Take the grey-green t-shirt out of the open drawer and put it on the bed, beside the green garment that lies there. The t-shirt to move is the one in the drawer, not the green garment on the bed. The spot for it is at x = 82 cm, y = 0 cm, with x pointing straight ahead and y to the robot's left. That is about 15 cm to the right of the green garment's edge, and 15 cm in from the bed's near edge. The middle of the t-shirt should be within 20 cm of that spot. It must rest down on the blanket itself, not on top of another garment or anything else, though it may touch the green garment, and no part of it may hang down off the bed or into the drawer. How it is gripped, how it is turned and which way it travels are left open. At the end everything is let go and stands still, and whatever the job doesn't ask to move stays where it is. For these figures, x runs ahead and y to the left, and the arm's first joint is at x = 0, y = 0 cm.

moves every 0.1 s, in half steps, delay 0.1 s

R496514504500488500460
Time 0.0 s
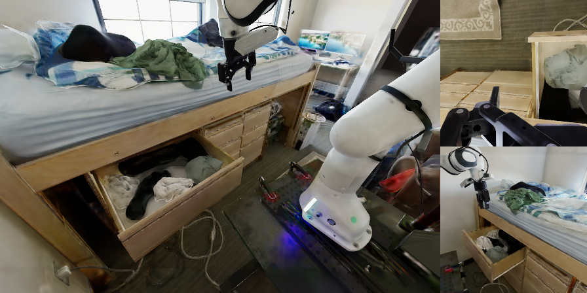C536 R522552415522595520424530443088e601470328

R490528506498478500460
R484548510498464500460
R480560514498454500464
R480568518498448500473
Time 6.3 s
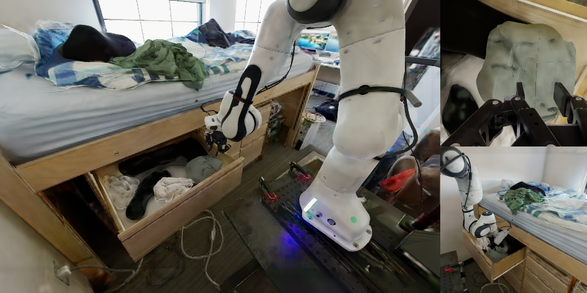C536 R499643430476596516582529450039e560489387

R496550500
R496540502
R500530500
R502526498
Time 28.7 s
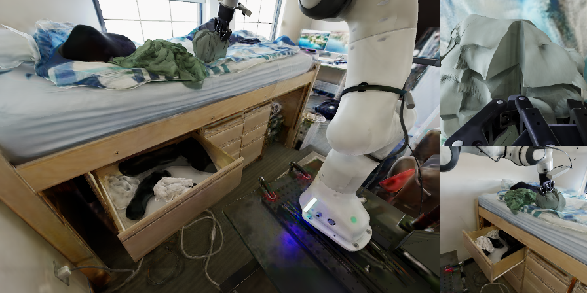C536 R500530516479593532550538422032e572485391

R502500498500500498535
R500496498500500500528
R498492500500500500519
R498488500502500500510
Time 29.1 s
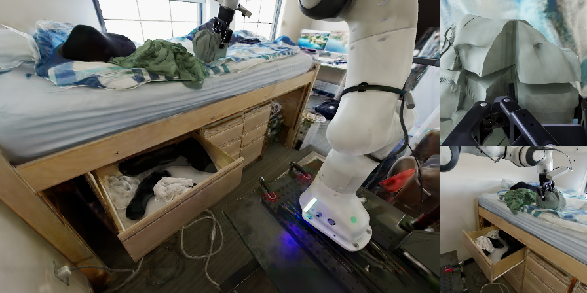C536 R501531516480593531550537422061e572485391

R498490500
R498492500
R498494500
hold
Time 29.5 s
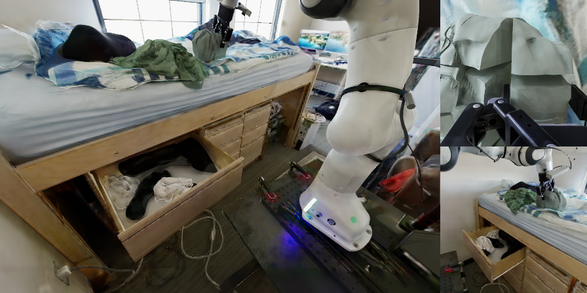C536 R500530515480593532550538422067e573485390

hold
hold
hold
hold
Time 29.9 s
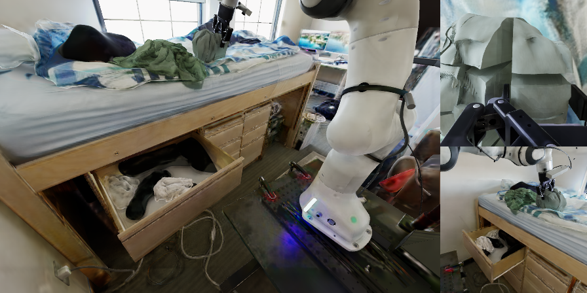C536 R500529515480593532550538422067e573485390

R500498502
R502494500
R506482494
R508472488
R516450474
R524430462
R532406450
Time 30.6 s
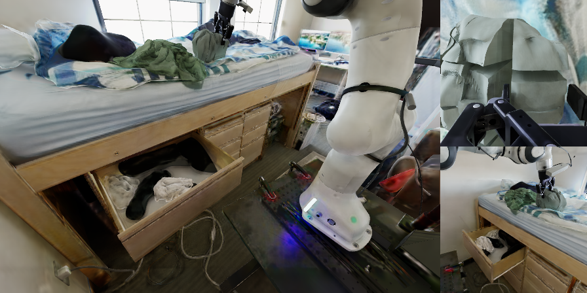C536 R501526514480592533550538422067e574483388

R538390440
R538392442
R536402446
R526438464
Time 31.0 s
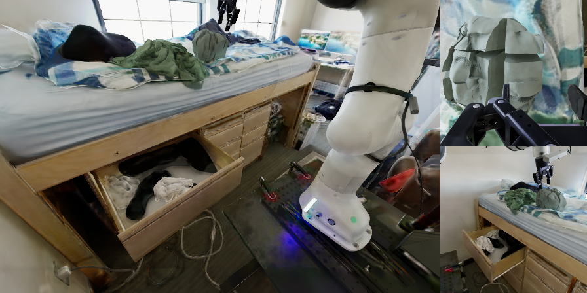C536 R506510506480592533550539422067e577479383

R514472482
R506498496
R502508502
R502510504
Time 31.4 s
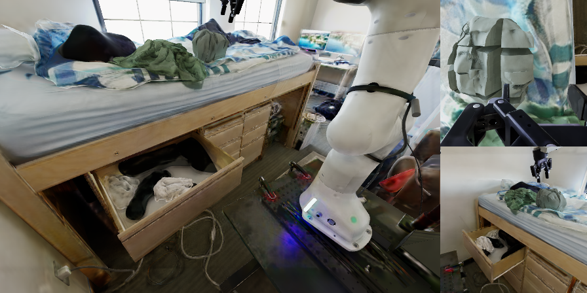C536 R508503502480592533550539422067e578477380

R502508504
R500508504
R498504504
hold
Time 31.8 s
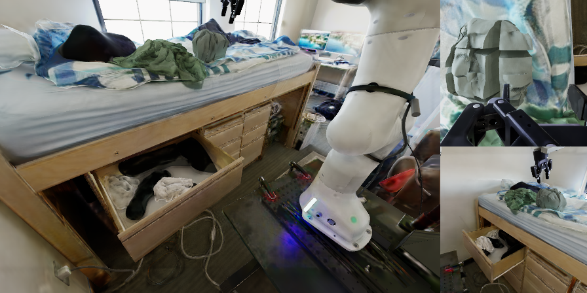C536 R509504503481593532549538422067e578477380

R496498500
R496496500
R498496500
R500496502
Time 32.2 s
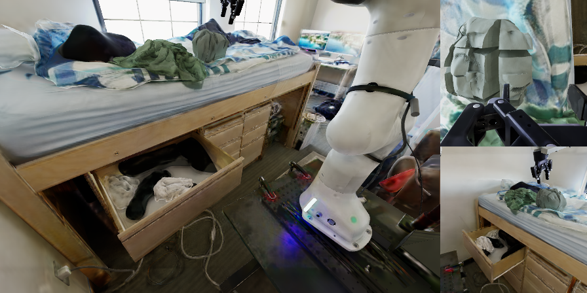C536 R509504502480593532550538422067e578478381

hold
hold
hold
hold
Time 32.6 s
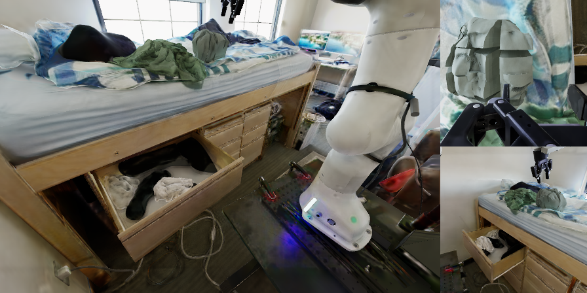C536 R509504503480593532549538422067e578478381

hold
hold
hold
hold
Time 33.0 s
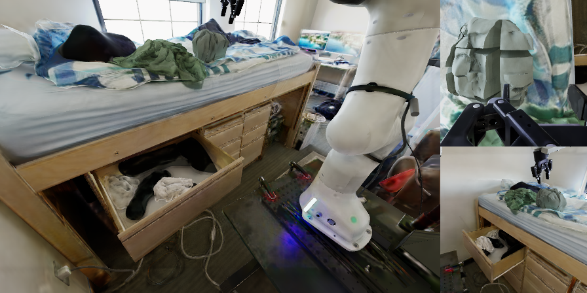C536 R509504503480593532550538422067e578478381

hold
hold
hold
hold
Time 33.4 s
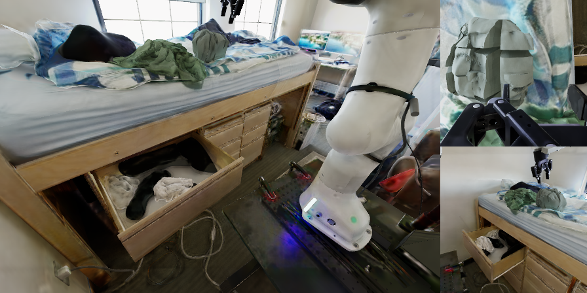C536 R509504503480593532550538422067e578478381

hold
hold
hold
hold
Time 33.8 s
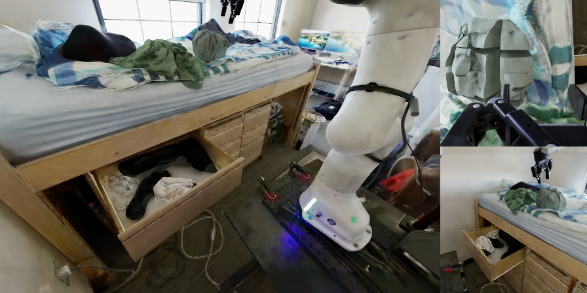C536 R509504503480593532550538422067e578478381

done
